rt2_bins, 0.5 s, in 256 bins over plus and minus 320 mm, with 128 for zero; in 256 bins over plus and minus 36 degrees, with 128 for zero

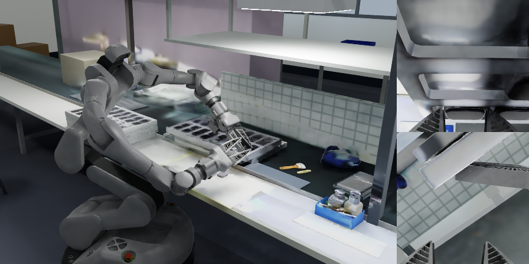R 601 -35 164, 48 85 20, -75 28 60, 52. L 588 70 111, 69 -30 -66, 40 92 1, 43. Camera 974 -1606 810, -32 88 -34, 94 34 0

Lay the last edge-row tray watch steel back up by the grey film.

0 128 128 128 128 128 128 143 128 128 138 108 145 137 174
